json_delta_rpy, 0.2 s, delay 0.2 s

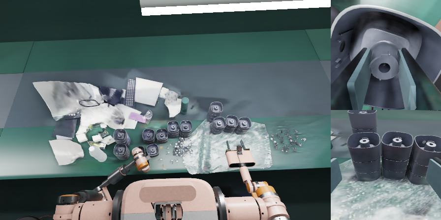R 376 -414 186, 94 1 -34, 2 -100 2, 78. L 285 161 68, 0 0 -100, -86 -52 0, 23. Camera 1 -5 1401, 45 1 -89, -3 -100 -2

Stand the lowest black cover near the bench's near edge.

{"left": {"position": {"x": 0.3, "y": -0.1, "z": -7.4}, "grip": 0.13}}
